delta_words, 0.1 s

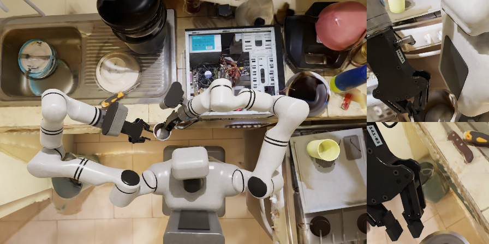R -113 885 54, -58 78 -23, 32 48 82, 6. L -166 835 16, 62 75 -23, -33 -2 -94, 24. Camera 1083, -4 100 7, 100 4 0

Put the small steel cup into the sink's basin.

R right 0 tipaway 0 close 6 L right 30 down 15 near 11 cw 1 close 1
